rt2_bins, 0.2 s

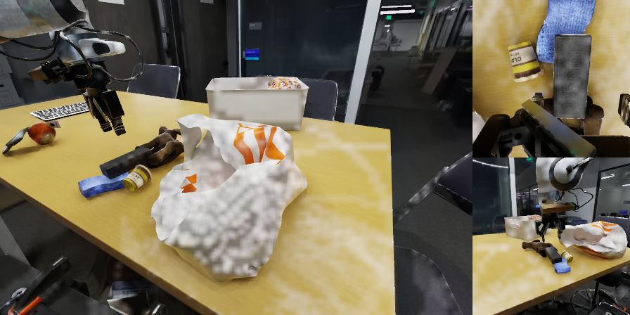R 452 218 124, 4 -16 -99, 28 95 -14, 75. Camera 70 -296 333, 81 37 -46, 41 -91 -1

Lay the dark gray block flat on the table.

0 128 128 126 128 128 128 24
